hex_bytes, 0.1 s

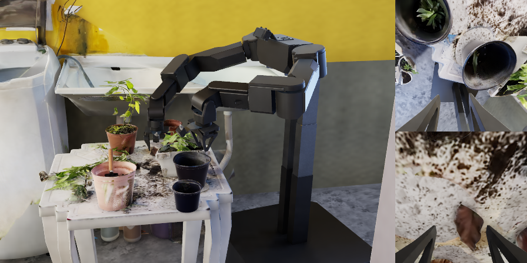R -173 765 1885, 0 100 7, -100 0 -4, 66. L 18 608 1520, -1 98 17, -58 -14 80, 38. Camera 805, 0 34 94, 100 0 0

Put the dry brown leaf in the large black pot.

7FE83180E8067E18C855E80080080080080080098F
